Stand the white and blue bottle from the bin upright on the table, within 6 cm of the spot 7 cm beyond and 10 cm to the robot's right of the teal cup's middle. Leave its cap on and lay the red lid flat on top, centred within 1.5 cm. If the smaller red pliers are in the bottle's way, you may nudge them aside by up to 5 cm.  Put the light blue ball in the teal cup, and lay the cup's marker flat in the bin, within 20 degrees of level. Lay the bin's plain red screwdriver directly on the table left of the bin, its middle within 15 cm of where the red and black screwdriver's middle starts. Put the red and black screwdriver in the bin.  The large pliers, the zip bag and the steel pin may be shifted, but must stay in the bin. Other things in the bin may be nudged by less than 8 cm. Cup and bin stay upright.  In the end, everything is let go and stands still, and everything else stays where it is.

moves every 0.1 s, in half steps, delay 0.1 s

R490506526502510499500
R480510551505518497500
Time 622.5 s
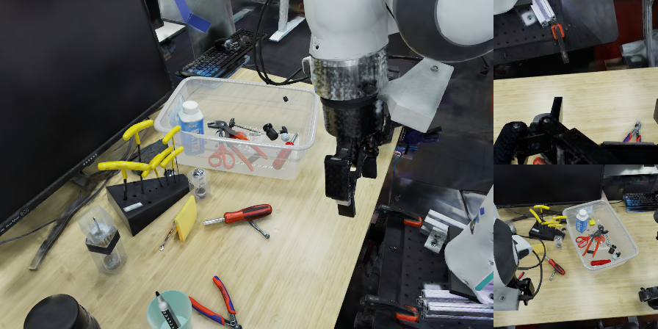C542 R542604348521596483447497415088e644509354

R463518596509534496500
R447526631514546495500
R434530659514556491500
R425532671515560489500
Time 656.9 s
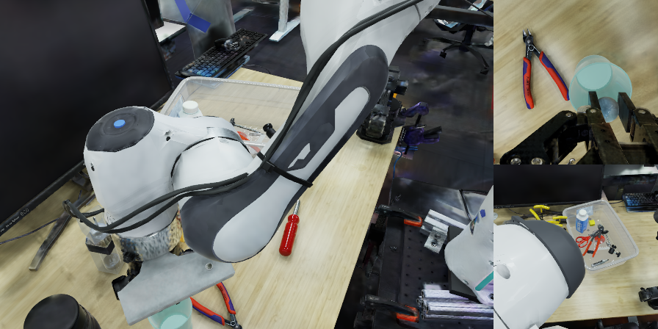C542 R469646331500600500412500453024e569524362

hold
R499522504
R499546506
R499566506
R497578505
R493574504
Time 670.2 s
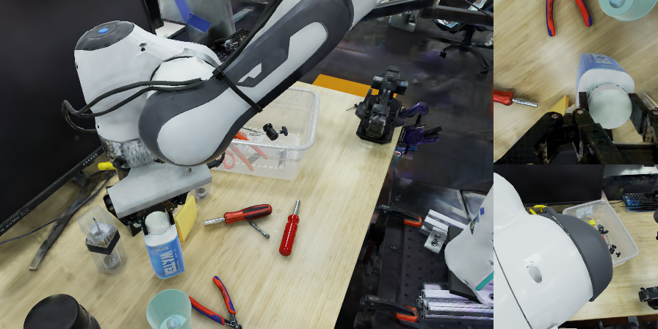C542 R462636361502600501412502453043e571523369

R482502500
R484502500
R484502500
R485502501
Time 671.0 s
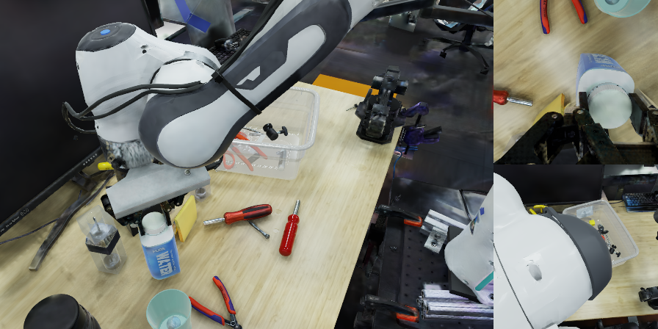C542 R460636361500600501412500453043e571523369

R494502499
R494500499
hold
hold
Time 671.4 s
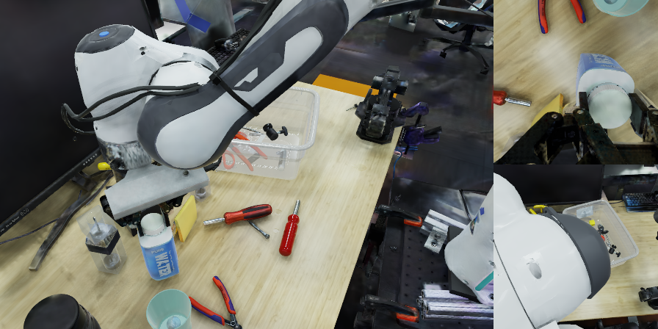C542 R459636361500600500412500453043e570523369

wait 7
R504504501
R504510501
R504516501
R504520501
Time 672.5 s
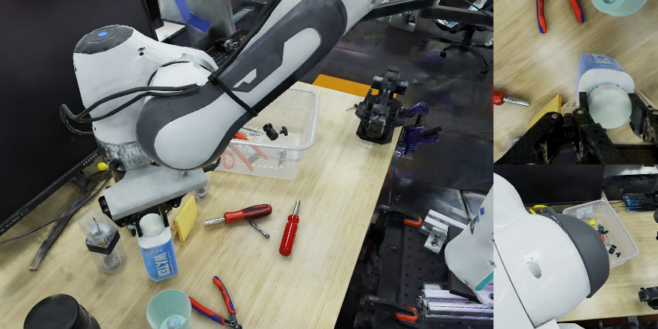C542 R459637361500600500412500453043e569524369

R502522500
R500522500
R498516501
R498510501
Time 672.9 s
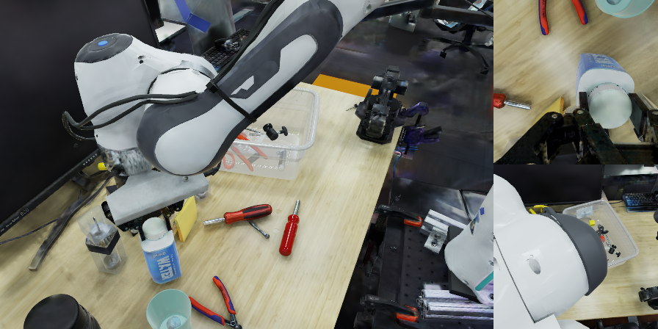C542 R460639361502600500412502453043e569525369

R496504501
R496502501
R496500501499500504519
R496500501499500504519
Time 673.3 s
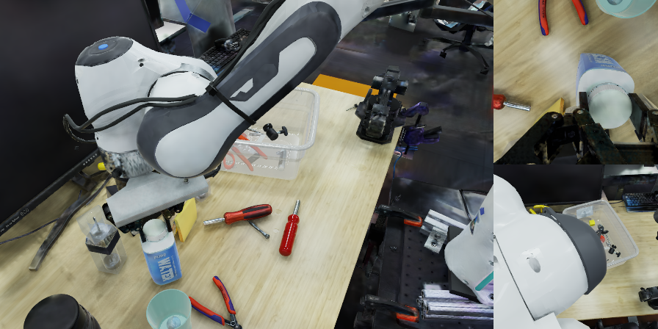C542 R460640361501600500412501453043e568525369

R498500501500500502519
R502502500500500502511
R506504501
R506504501
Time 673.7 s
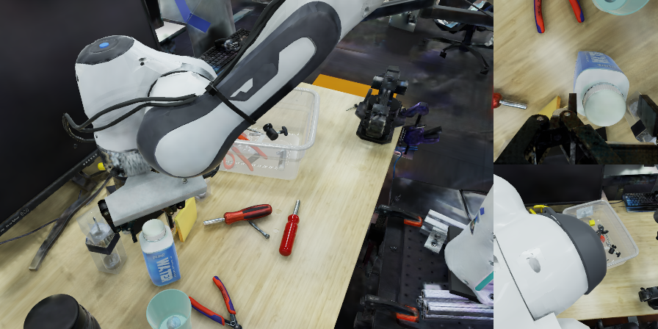C542 R458639361500600500412500453062e568525369

R508504500
R508504500
R508502500
R506500499
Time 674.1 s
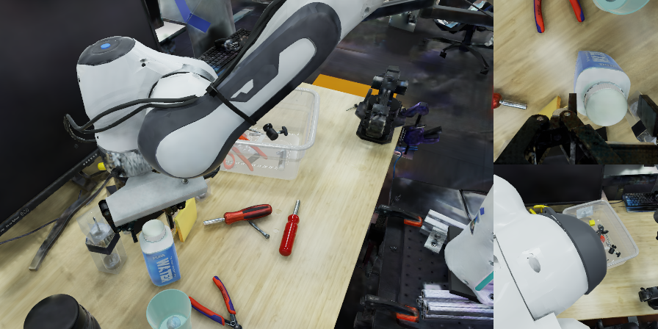C542 R459640361500600500412500453062e568525369

R504498499
R502496499
R502496499
R502496500
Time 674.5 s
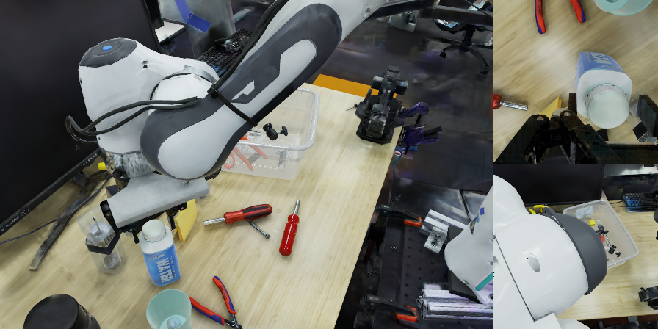C542 R459640361500600500412500453062e569525369

hold
hold
hold
hold
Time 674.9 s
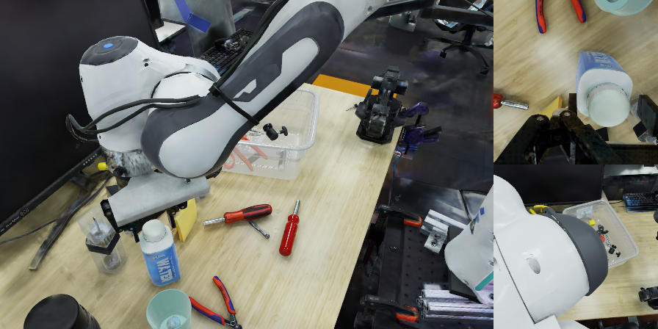C542 R459640361500600500412500453062e569524369

hold
R500472498
R499444498
R504402509
R510368521
R526388572499492496500
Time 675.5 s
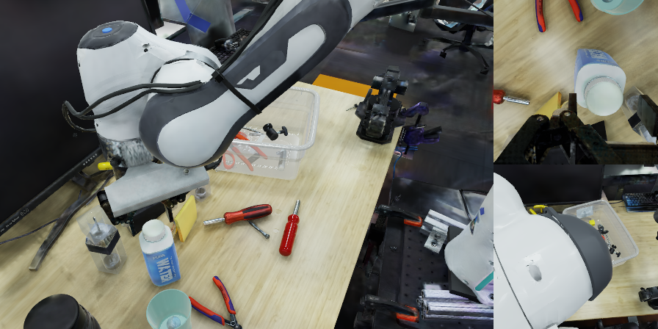C542 R459630362498600500411498454062e573521369

R541422621499486496500
R555468659499484494500
R563500677499484494500
R568512674497482493500
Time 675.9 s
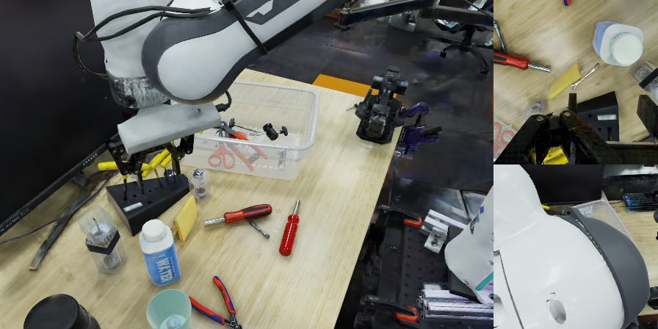C542 R465620383498600501414499449062e580517372

R568512666497482495500
R563508661499480498500
R559506660498480500500
R557506661498480501500
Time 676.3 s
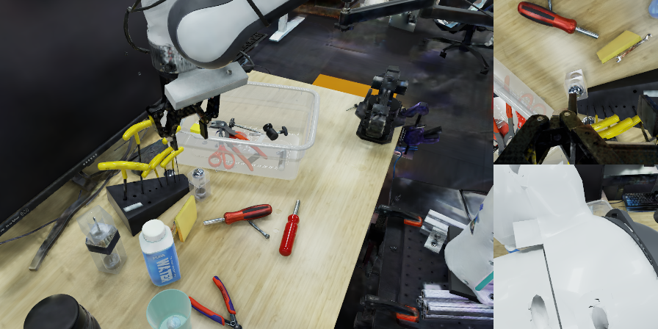C542 R475622410501600501418501443062e583516377

R554506663498480501500
R552506664500480502500
R550508664500480502500
R544520664500480502500
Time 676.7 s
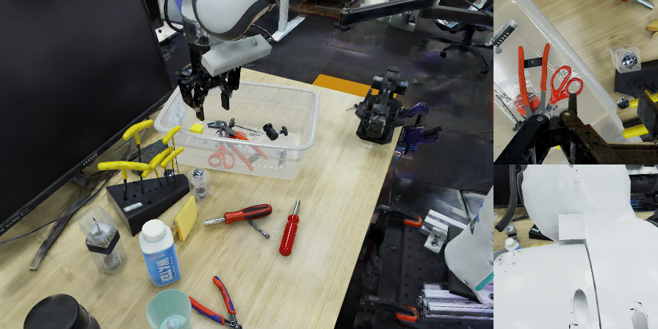C542 R485622436500600501423501436062e585516383

R537530665498480501500
R527566656498482500500
R517600648498484500500
R502628613498488500470
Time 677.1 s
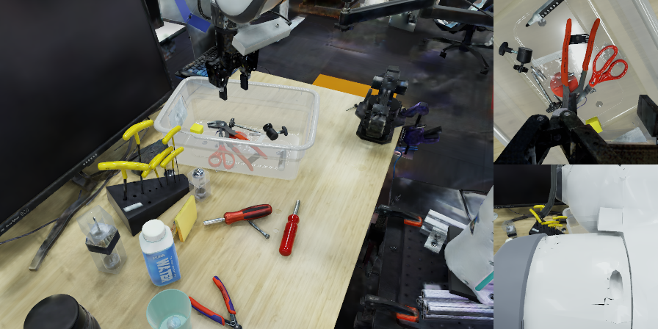C542 R495627459500600501428501431062e585519390

R492644586498492500470
R482628557498494500473
R478608540498494501484
R477566527498496501494
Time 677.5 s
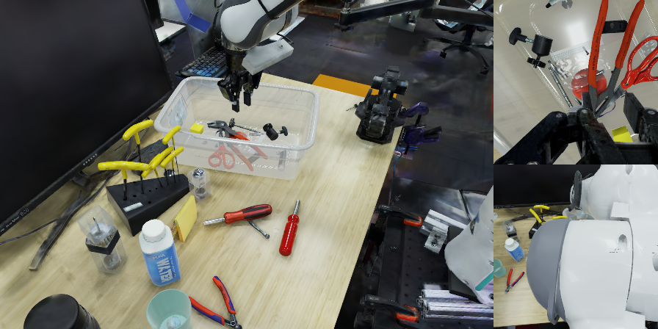C542 R497646468501600501429501429031e579525398

R478534522
R479512518
R480506516
R482506514
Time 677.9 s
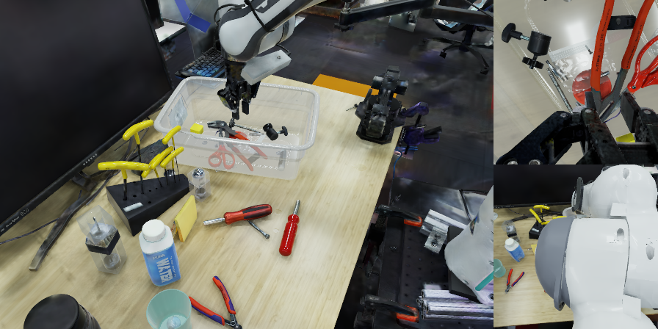C542 R496649469500600501430501429031e577528400

R487510511
R492512506
R496510501
R497504495
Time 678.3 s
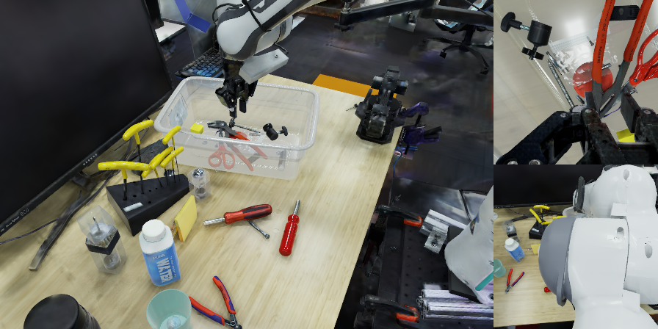C542 R495650471500600501430500428031e576530401

R499498494
R501494494
R503494495
R505496497
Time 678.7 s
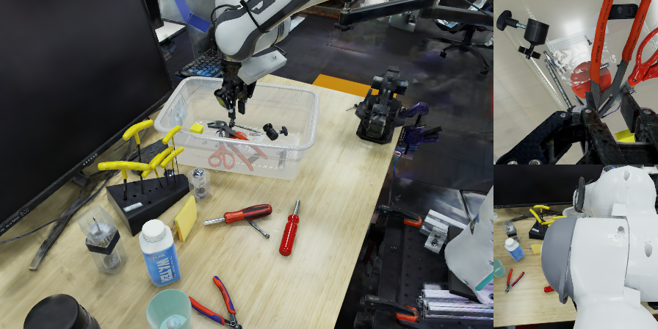C542 R494651471500600500430500428031e576531402

R505496497
R505496497
R505496497
R505496497
R505496497
R504518499
R504542499
R504564501
R501584504
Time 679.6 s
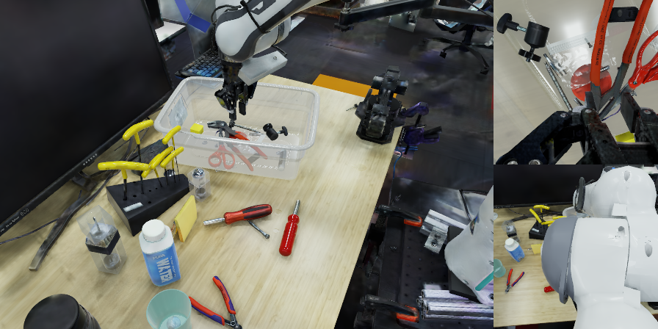C542 R495653470501600499430500428031e575532403

R496588507
R494584509
R491572510
R491560510
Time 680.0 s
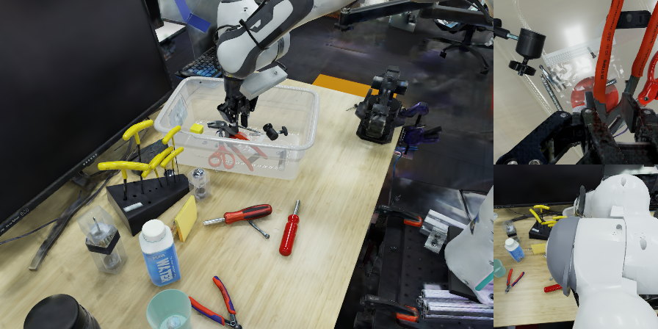C542 R496664470502600498430500428031e573535405

R489548512
R489542512505498505500
R487532511505498505500
R489524512
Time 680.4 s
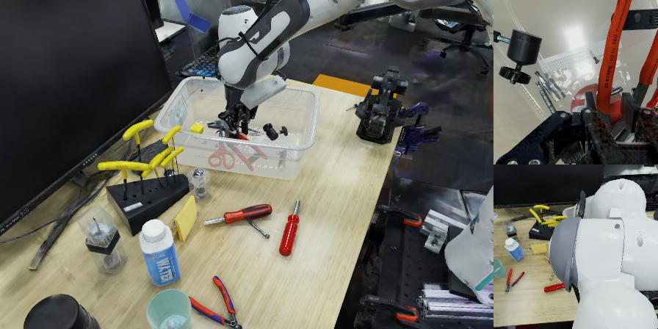C542 R496668470501600499430500428031e571538406

R489518510
R489514510
R489514510
R489514510
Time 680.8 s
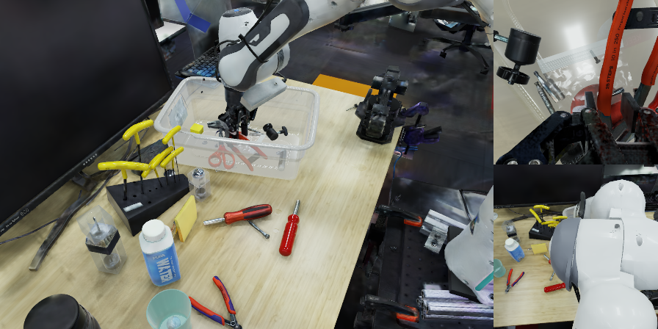C542 R496669470501600499430500428031e571538406

R492514506501500502469
R495512505502500500469
R495508503500500500472
R495502503500500500483
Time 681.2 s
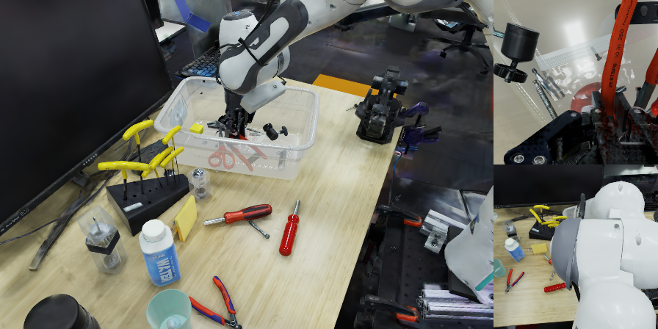C542 R495670471500600500431500428017e570539407

R497502503500500500483
R497502503500500500483
hold
hold
hold
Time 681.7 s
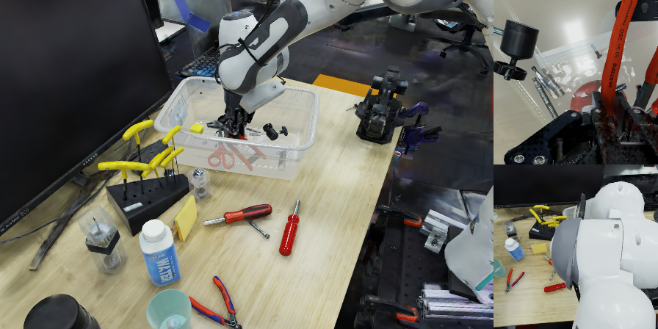C542 R495670471500600500431500428017e570539407

hold
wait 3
R500482498
R501462496
R498444491500482498490
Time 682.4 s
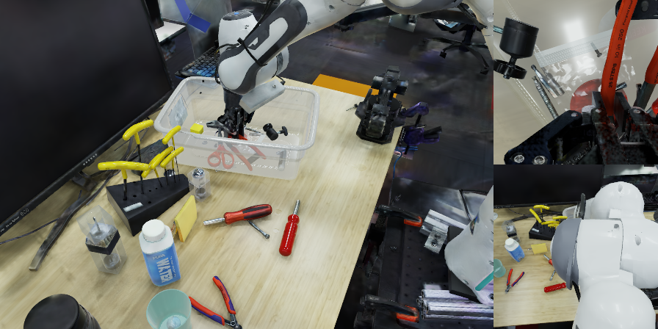C542 R494670471499600500431500428017e570539407

R497430485500466498490
R490426465500446498490
R486430447500434498490
R486442435500428498490
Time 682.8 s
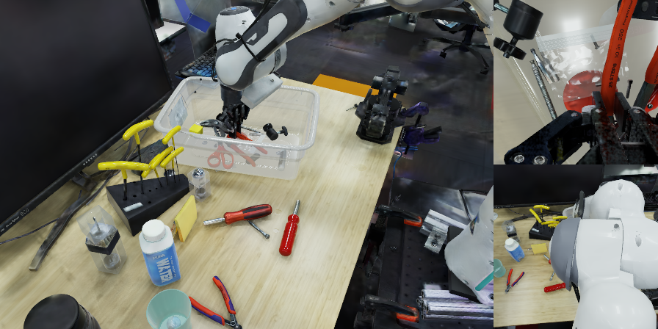C542 R491666469499600500448499415017e571538406

R489456432501428496490
R502470441501436496490
R509476453503444497490
R515484464503456497490
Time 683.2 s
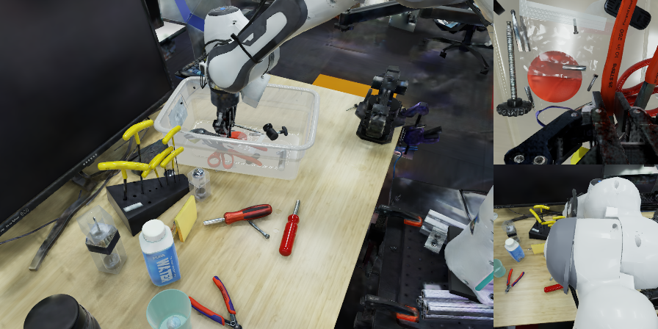C542 R486666460499600499479498402017e571537405

R515488473503468497490
R513496480504480499490
R511504486504488499490
R510510492504492501490
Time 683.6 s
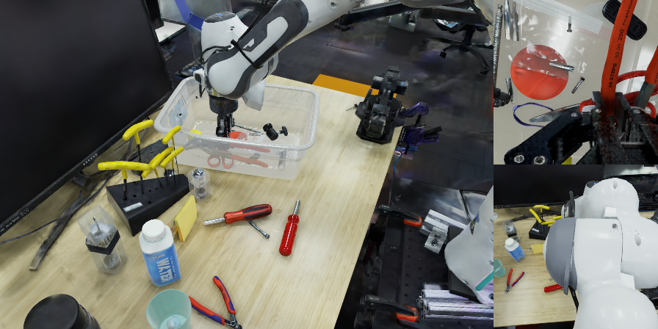C542 R487668457500600498491498400017e570537404

R507512496504496501490
R507504497
R507504497
R507504497
R507504497
R509504498504498501514
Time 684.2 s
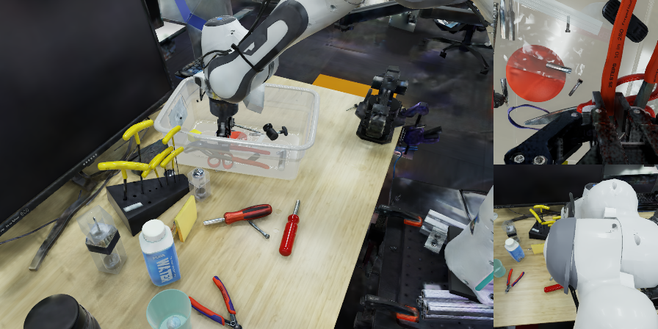C542 R486669456500600499493499400016e570538405

R511502498504500501514
R511502498502500499514
R509498498502500499506
R504492499
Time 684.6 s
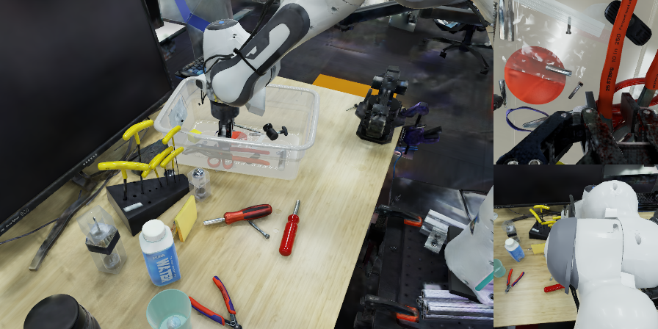C542 R487670456500600500494500400031e570538405

R502488499
R502488499
R502488499
R502490499
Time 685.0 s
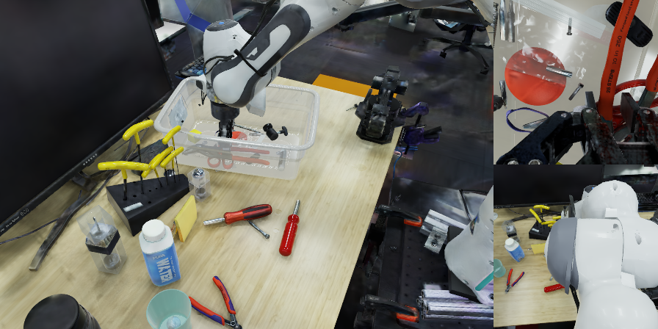C542 R487670456500600500494500400031e570537405

R503492497
R505494497
R505498497
R504498499
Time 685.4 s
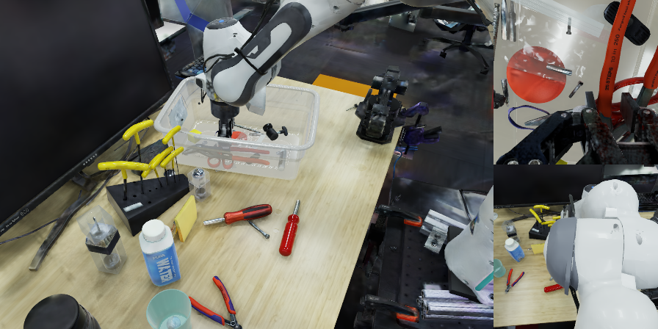C542 R487669456500600500493500400031e571537404

hold
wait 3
R500476500
R500452500
R502444511498486500500
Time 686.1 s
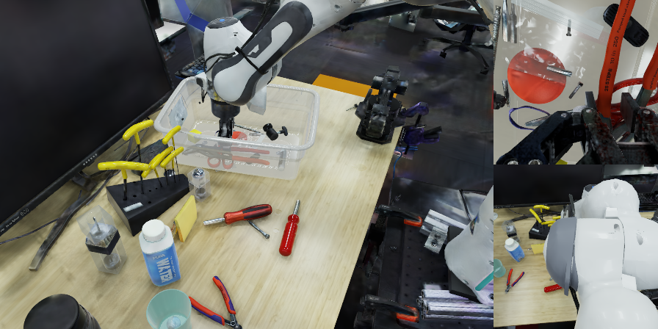C542 R487667456500600501493501400031e572536404

R505446522498470500500
R508468535496446499500
R509492547497430497500
R506512555495420497469
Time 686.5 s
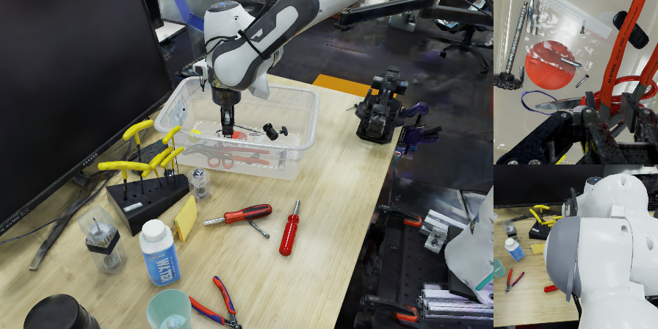C542 R489660460500600501512501401031e575533405

R498524559494414499469
R492534562494412499473
R487540563494414501484
R484538558494422501494
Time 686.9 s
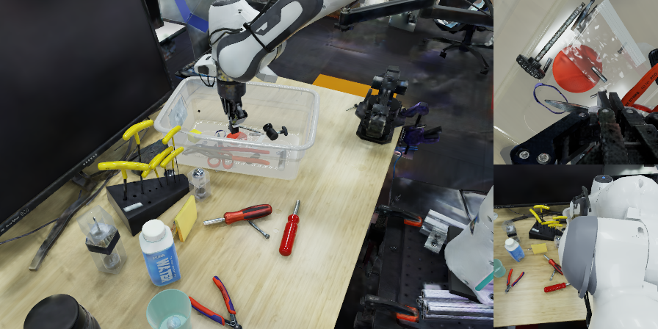C542 R493661467502600500552499414000e577536410

R483536554492430500500
R482530543494442501500
R481526537494452501500
R480522524496468501500
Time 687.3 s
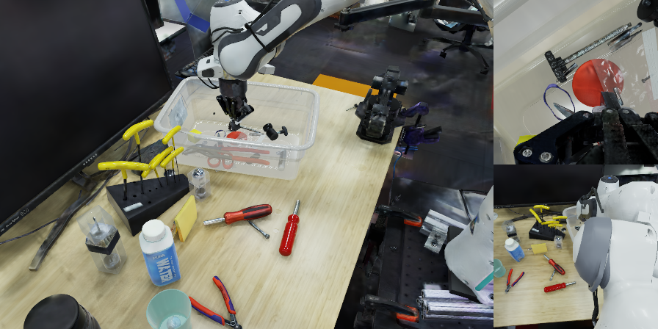C542 R493664473503600499574497433000e577540414

R480518516496480501500
R481516510496488501500
R482514508496492501500
R484514508496494501500
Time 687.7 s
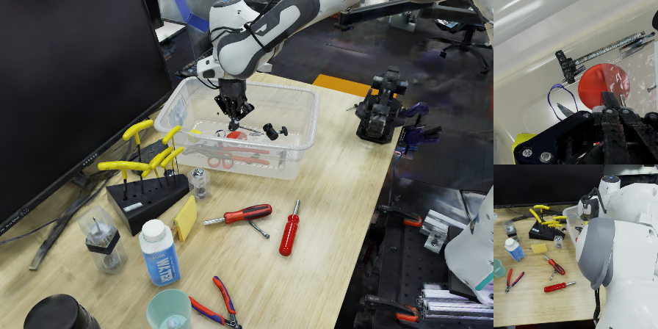C542 R492664474503600499578497438000e576542416

R486516509496494501500
R486514509
R488512506
R491506502
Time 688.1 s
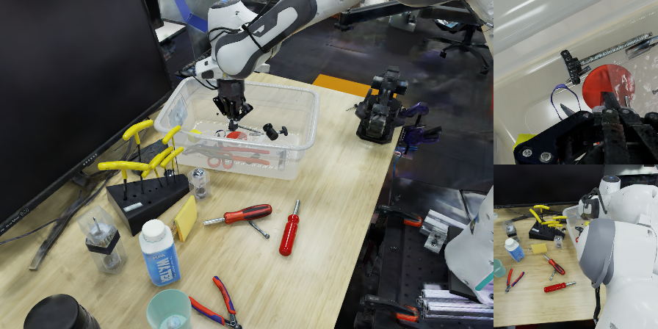C542 R491666475503600498580496440000e576544417

R496500499
R499496498
R501494496
R501496496
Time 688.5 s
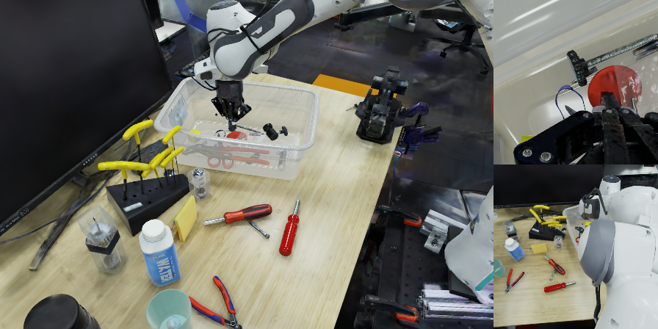C542 R490667476503600498580496440000e575545417

R503496495
R503496497
R503496497
R505496497
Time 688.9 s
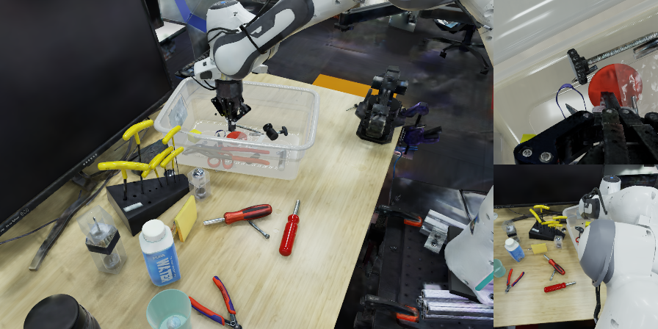C542 R490667476503600497580496440000e575545417

R505498497
R505498497
R505506497
R505514497
R505522497
R505528497
R502534500
R501538502
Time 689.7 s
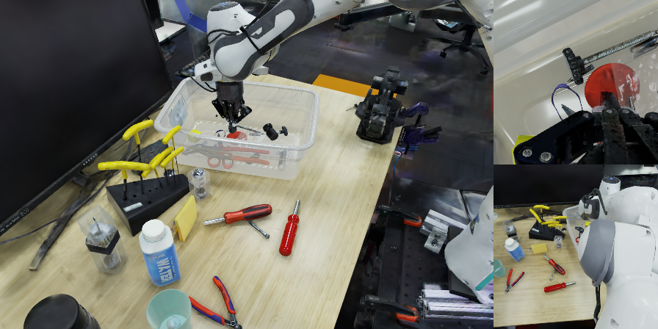C542 R491668474504600496580495440000e575545417

R499532506
R496526507
R498520508505500503500
R501516506505500503500
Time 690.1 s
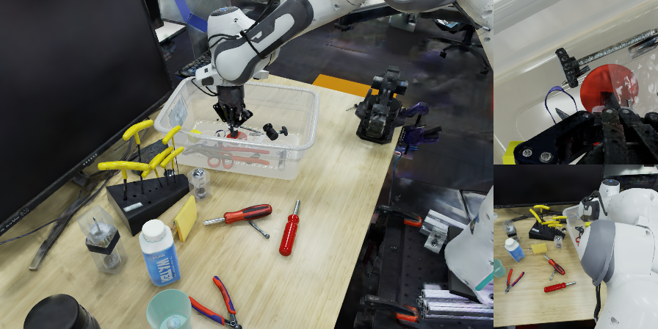C542 R492671474504600495580494440000e575546418

R503514505507500504500
R506514501507500504500
R510510500507500504514
R512506501507500504506
